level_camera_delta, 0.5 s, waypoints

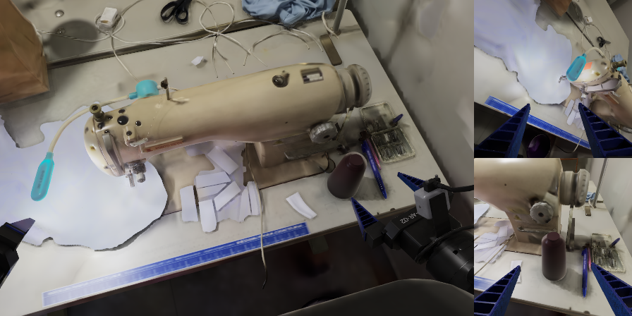R 257 704 297, -44 33 83, 88 -1 47, 103. L -312 582 166, -4 68 73, 58 -58 57, 70. Camera 824, 0 89 45, 100 0 0

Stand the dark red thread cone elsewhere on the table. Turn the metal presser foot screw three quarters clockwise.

R498507499499500500500 L533443572487419429481
